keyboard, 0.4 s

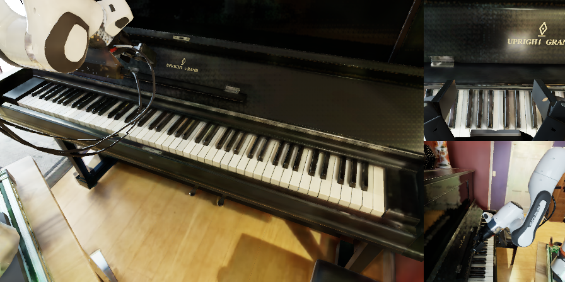R -224 372 718, 26 78 57, 92 -1 -40, 88. Camera 500, -4 70 71, 100 6 0

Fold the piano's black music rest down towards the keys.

esc
